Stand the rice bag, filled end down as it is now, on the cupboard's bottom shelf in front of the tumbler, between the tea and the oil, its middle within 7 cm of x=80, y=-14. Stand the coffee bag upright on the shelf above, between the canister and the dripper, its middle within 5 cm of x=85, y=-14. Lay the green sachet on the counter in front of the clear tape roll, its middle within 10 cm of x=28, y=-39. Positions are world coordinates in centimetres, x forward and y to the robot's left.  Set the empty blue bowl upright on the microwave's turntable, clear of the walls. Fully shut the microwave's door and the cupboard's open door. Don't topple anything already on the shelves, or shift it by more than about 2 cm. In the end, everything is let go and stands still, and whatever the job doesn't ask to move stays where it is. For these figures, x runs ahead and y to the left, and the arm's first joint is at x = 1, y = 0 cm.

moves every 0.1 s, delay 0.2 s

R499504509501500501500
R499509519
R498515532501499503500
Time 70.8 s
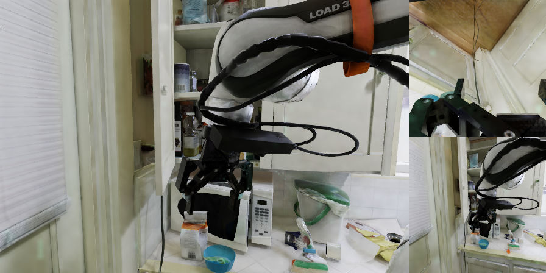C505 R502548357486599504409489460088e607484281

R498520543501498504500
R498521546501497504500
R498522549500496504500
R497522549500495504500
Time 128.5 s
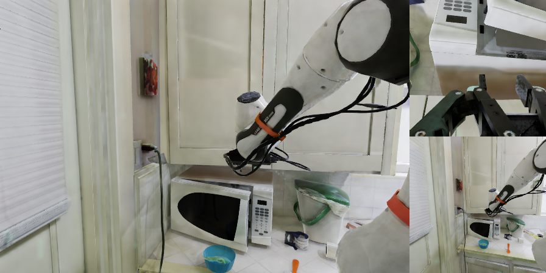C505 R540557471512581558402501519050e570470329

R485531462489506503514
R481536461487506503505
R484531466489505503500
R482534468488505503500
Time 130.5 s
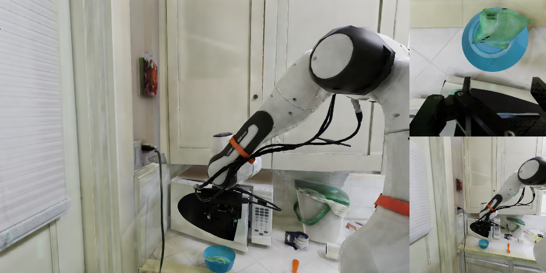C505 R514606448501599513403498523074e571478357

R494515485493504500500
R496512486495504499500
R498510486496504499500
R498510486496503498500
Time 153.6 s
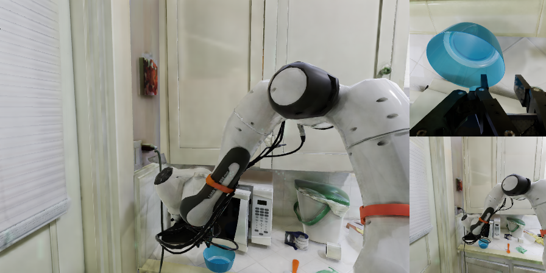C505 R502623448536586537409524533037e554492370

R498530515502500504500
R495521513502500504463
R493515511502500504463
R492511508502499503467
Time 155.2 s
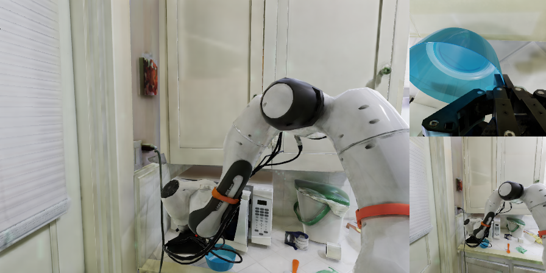C505 R502631452533586539408521532004e553496375

R518478476
R534478471
R546478468
R547479470
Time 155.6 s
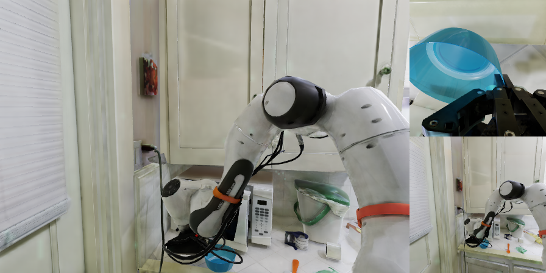C505 R502630450531587538407520532004e555494374

R552480474
R555481479
R551483484
R554485491
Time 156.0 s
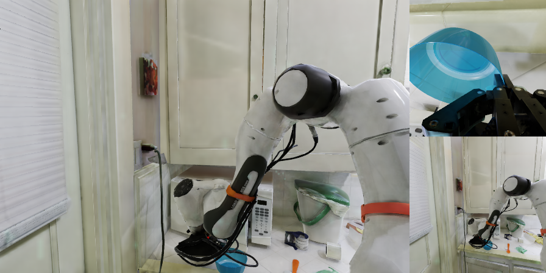C505 R515630444531588537407520532004e560489370

R555486496
R548487498
R546488500
R541488500
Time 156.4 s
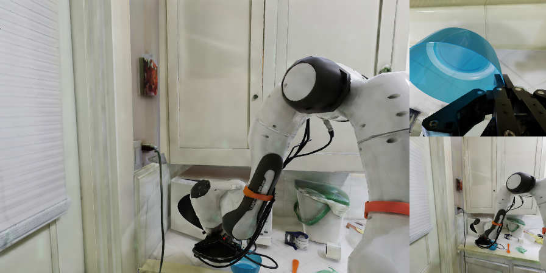C505 R528630445531588537407520532004e564486368

R537487501
R532487499
R527490498
R523493496
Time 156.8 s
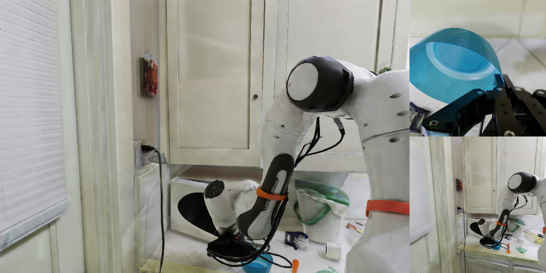C505 R535631447531587537407519533005e566485367

R521494496
R519495495
R517498494
R514501493
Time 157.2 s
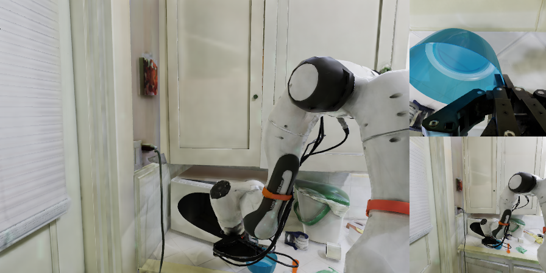C505 R539631448531587538407519532005e567485368

R513504492
R512505492
R512505491
R512505491
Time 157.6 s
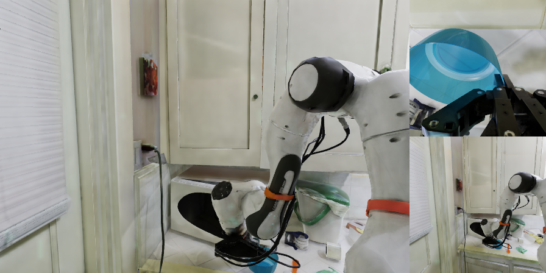C505 R539631449531586540407519532005e568485368

R512505491
R512505491
R512505491
R512505491
R512505491
R512505491
R512505491
R512505491
R512505491
R512505491
R512505491
R507503495499501499514
R503501498500500500509
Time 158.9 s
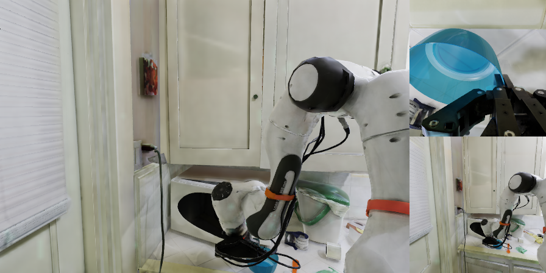C505 R539631449531586540407519532005e568485368

R503501499500500500521
R503497500500500499512
R504494502501500499510
R504492502
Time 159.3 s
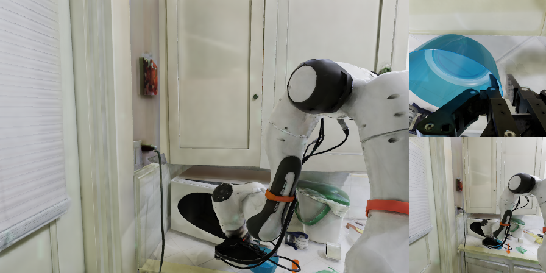C505 R539633448530587539407519532026e568486369

R504492502
R505492502
R505492501
R504493500
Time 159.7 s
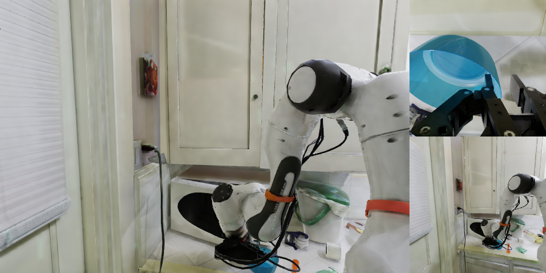C505 R539633448530587539407518532027e568486369

R503493500
R502494499
R502495498
R499488492
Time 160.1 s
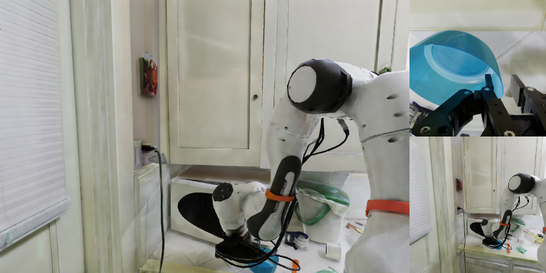C505 R539632449531587540407518532027e568485368

R495480488
R488463486
R482449486
R478435491499500498491
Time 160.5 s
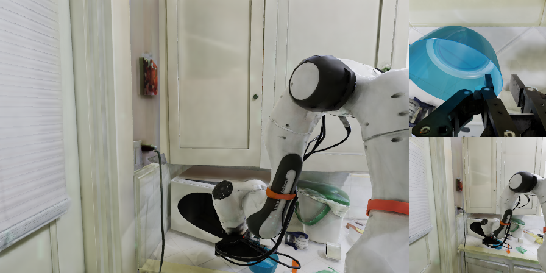C505 R537626448530586541407517532027e568482362

R477428496499500498491
R480424501499500500488
R484424504499499501494
R492424509500497504491
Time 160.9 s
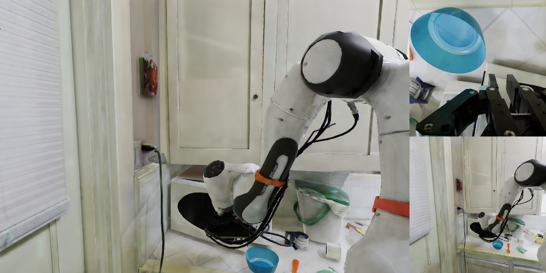C505 R530608448530586542407517532016e568477352

R498424512501496507500
R504426514502495509493
R506428517503494511500
R511443523503494510493
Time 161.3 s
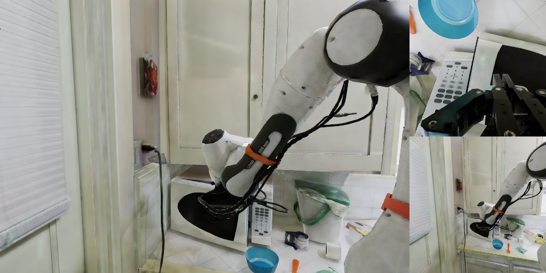C505 R528581453522586546405509528005e570471336

R514457527502495508500
R517478534500496506500
R517494541499497504500
R513503541498498503500
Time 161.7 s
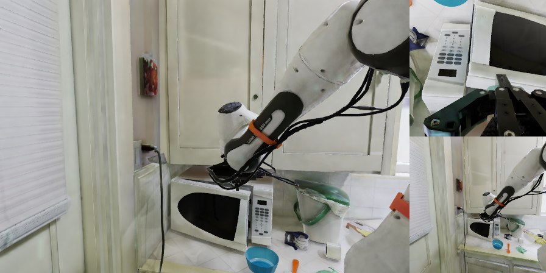C505 R532566459515585550403502525000e572470329

R512511546497498503500
R511515549497498503500
R507515543497499503500
R504523537497499503500
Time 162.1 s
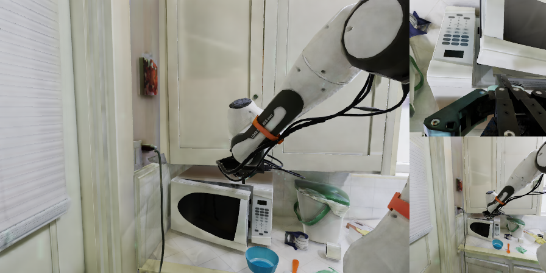C505 R539565468514585550403502524000e572471333

R501531530498499502500
R498538523498498502500
R497542518
R492535506
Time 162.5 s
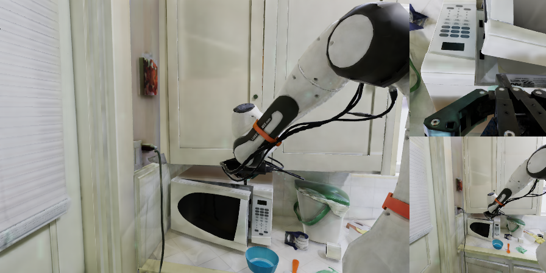C505 R541573475513586549403501523000e573472342

R487526495
R481515480499499502500
R476509468498498502500
R475505462498497502500
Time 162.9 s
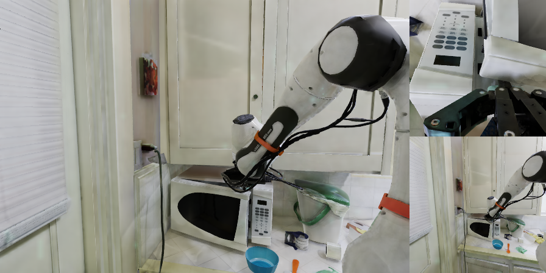C505 R539579474512587548402501521000e572473344

R473503457498497502500
R472502455497497503500
R472502454497497503500
R469502455496497503500
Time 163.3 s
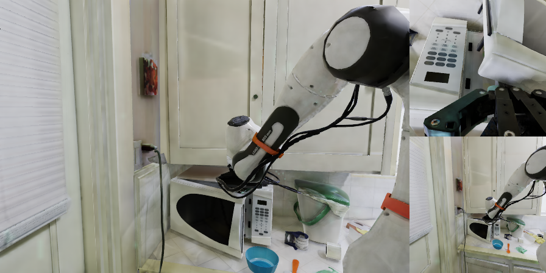C505 R531580463509587548401502516000e571472339

R468503457496496502500
R468503458496496502500
R466503460495496501500
R465503462495496501500
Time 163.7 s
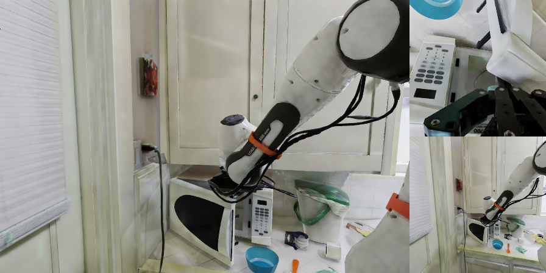C505 R522579453506588547401500512000e571471333

R465503463495496500500
R463504466495496500500
R461504468494496500500
R460504469494497500500
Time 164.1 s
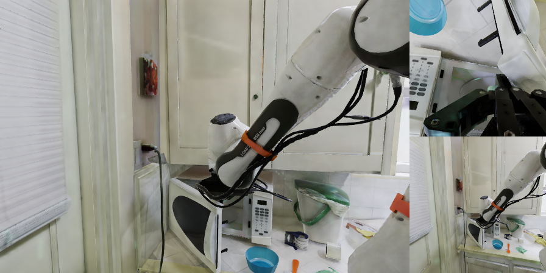C505 R510579442503589545400500505000e570470328

R458504472494497500500
R455503476494497500500
R454502479495498501500
R452503483494498501500
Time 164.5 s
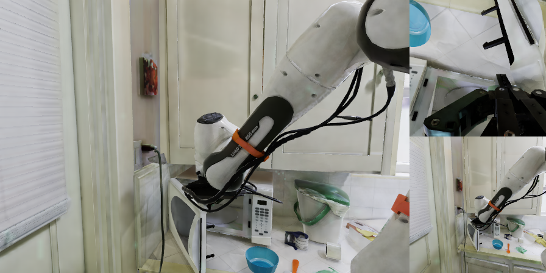C505 R499579433501590543400501499000e569470327

R450505485494498501500
R455504489493499501500
R461502493493499501500
R477490498494501501500
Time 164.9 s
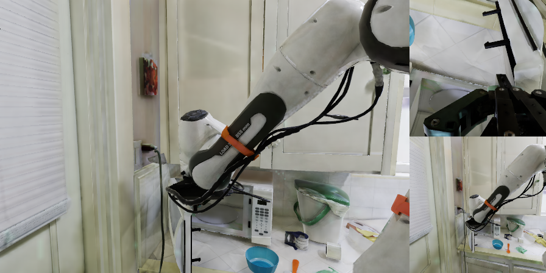C505 R488578428499591542400501495000e567470327

R491479501494501501500
R500474502495501501500
R505471501496500500500
R505480499497500500500
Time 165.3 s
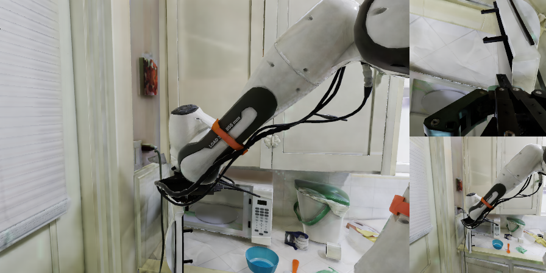C505 R485573429498592540400500496000e567470327

R502489497496500500500
R499497496496500500500
R497502496495500500500
R497504496496499500500
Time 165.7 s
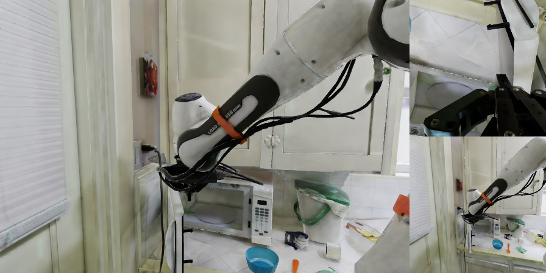C505 R487568429498591541400500496000e568470324

R497504497496499500500
R496503498496500500500
R496502499
R496501501
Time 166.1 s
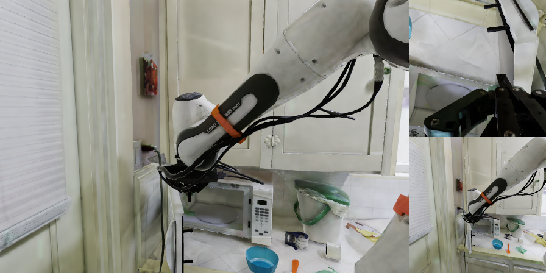C505 R487568428499592538400500496000e568470324

R496501502
R497502502
R498502502
R500501501
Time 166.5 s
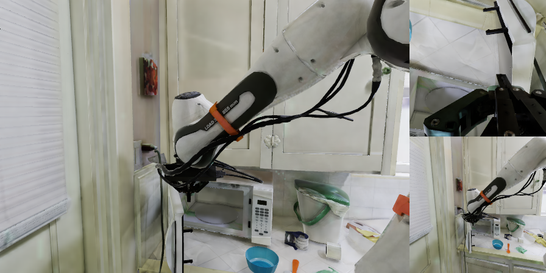C505 R486568428498593537400500496000e568470325

hold
hold
hold
hold
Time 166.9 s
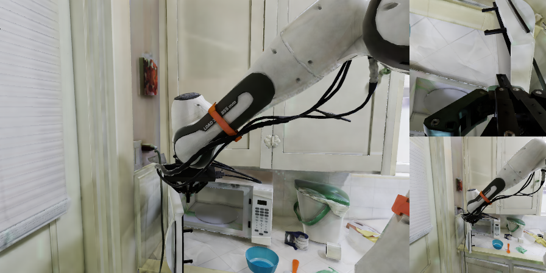C505 R486569429498593537400500496000e568470325

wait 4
R511499499502500499500
R520500498503501498500
R533506498506504495519
R544513499509507492519
R541513499509508492515
R540519501511510492524
R539523504513511491518
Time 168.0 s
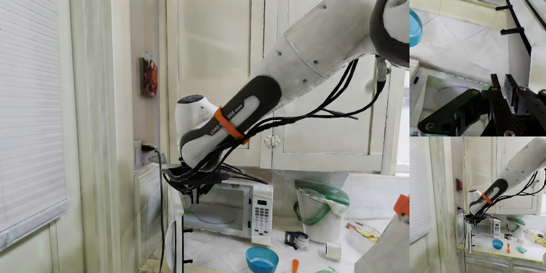C505 R495571429505591540400506500020e569470323

R533522504512510492514
R532527505512510492505
R531530506513510492500
R530532507513510493500
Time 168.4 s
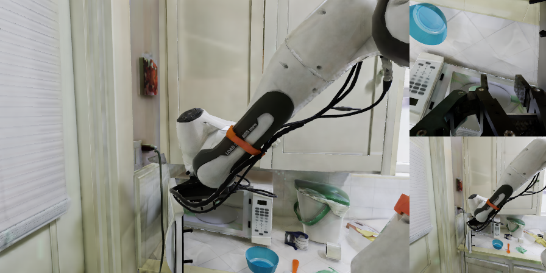C505 R506578431520585549402516512037e568470323

R529537507513509493500
R528540508513509494500
R527541508513508495500
R526543507513508495500
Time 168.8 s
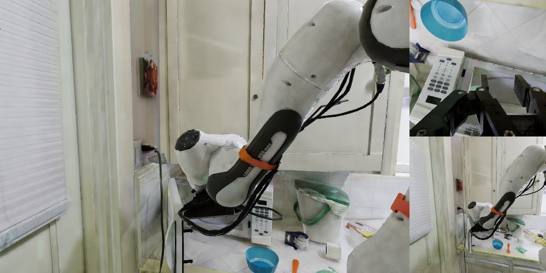C505 R515585433531576557405522523037e566471327

R526543507514508496500
R522539506513507497500
R521541506515507497500
R520540506515506497500
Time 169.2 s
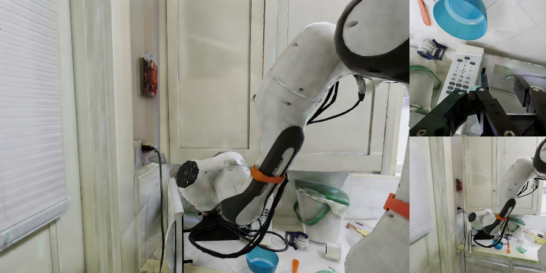C505 R525595436542565563409525535037e565472337

R514537504513505497500
R509536504511504498500
R503532504510503499500
R499528506509502500500
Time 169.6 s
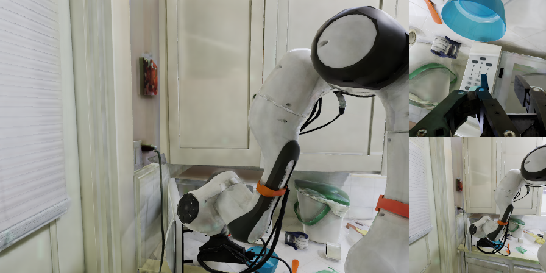C505 R534604438552552568415525546037e562477350

R498526506508501500500
R497522506506500501500
R495520505505500501500
R494518505504499502500
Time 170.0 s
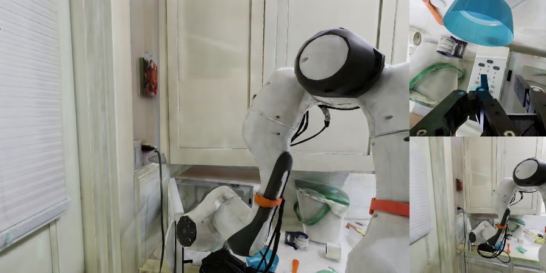C505 R537609439555545570417524550037e560481358

R493518505503499502500
R493518505503498502500
R493518505503499502500
R492516503502498502500
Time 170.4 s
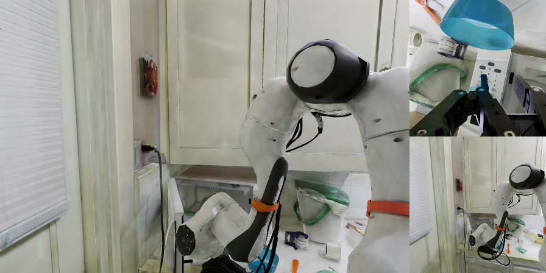C505 R537612440557543570418524552037e559484362

R492514502502498503500
R491511501501498503500
R492509501501498503500
R492507501501497503500
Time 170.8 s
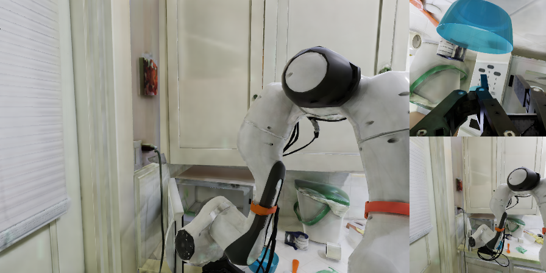C505 R537614441557543570418523553037e559485364

R492508500501497502500
R494508499501498502500
R496507499
R498504499
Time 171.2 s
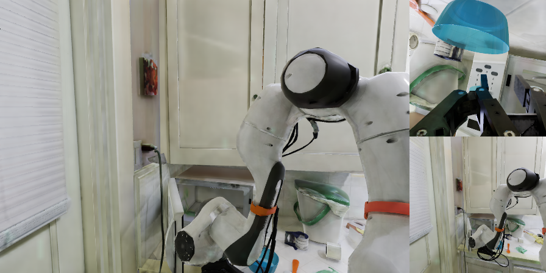C505 R536615441555542572417522551037e558486365

hold
hold
hold
hold
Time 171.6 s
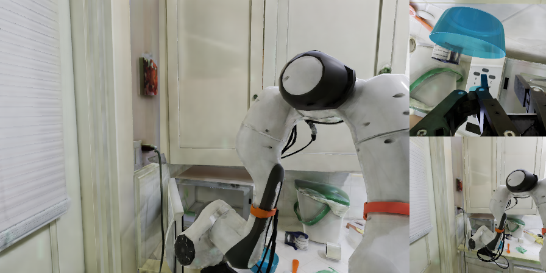C505 R535616441555543572417521551037e558487366

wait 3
R504505506
R508510513
R512519521
R513526524
R511526520
R509526517
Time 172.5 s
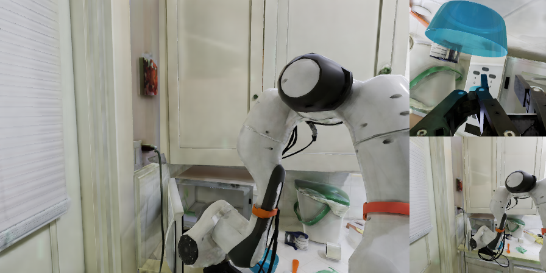C505 R539618446555541573417521551037e558489369

R507523515
R506520514
R505518512
R504514508
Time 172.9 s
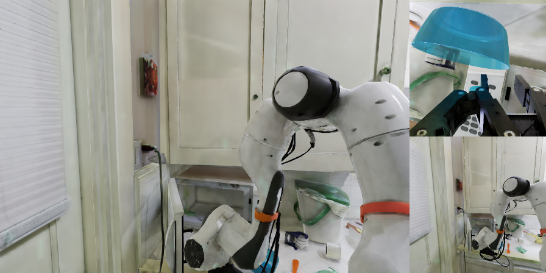C505 R541623450555541573417522551037e558492373

R503513507
R502512506
R503512507
R504512507
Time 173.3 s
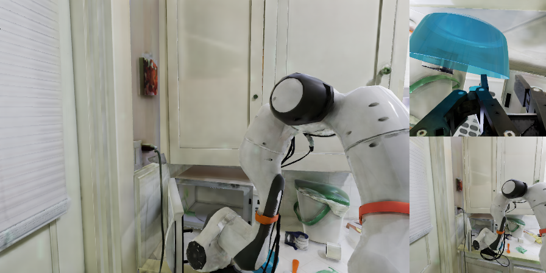C505 R542626453555541572417522551037e558494376

R504513507
R503511505
R502509503
R500507502
